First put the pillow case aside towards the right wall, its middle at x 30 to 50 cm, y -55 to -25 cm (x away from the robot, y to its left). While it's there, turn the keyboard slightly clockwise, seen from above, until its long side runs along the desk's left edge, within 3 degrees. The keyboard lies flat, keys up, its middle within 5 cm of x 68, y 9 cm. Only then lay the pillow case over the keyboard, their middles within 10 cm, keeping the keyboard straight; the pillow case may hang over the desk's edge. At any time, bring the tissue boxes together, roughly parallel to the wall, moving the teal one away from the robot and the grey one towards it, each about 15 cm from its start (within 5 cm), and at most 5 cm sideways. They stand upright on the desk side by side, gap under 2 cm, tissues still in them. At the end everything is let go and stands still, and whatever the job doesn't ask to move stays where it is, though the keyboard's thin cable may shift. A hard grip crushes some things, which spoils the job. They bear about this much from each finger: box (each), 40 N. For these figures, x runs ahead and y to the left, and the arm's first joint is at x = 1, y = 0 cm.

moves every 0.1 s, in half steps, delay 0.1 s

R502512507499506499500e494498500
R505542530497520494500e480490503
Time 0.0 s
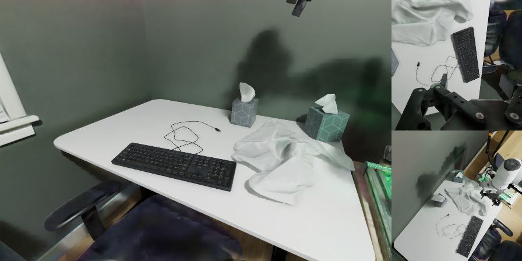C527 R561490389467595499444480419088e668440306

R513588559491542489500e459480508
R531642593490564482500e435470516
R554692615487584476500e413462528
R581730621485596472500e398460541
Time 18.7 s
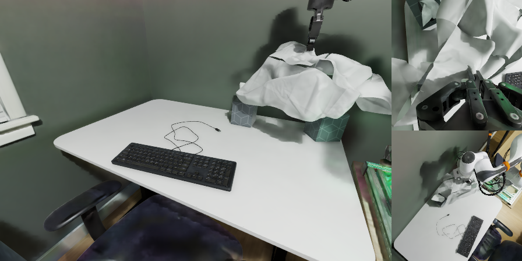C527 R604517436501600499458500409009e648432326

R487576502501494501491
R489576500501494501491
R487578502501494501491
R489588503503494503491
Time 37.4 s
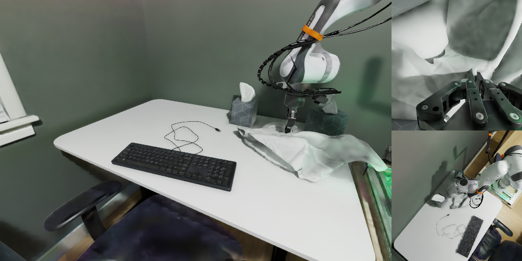C527 R600596435500600498461498408009e616443362

R453480541
R463486531
R481494515
R494494506
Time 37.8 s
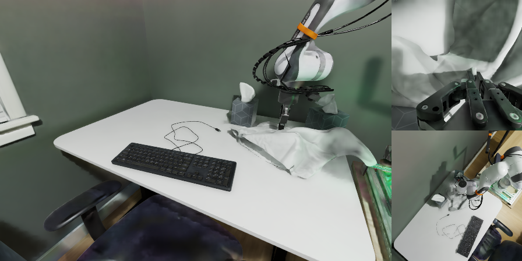C527 R594594440499600501462500408009e614444362

R500492503
R500492503
R500492503
R501492501
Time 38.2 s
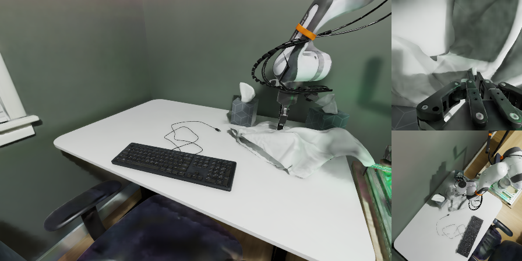C527 R594594440499600501461500408009e614444363

R503494500
R503494500
R506496500
R504496498
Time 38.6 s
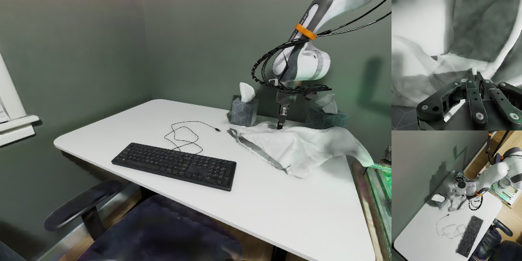C527 R594594440500600500460500408009e614444363

R504496498
R501496499
hold
hold
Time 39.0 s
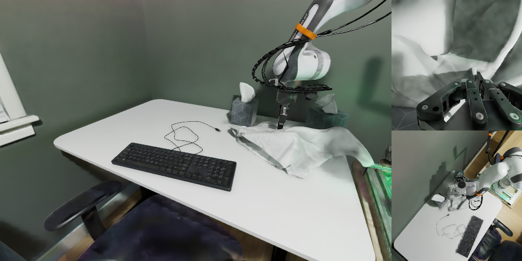C527 R594594440500600500460500408009e614444363

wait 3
R501498499499500501522
R501498499499500501522
R501500499500500500522
R500500500500500500513
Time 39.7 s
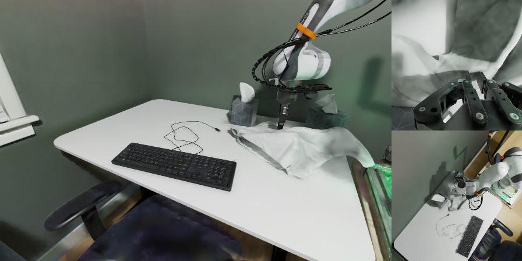C527 R594593440500600500460500408028e614444362

hold
hold
hold
hold
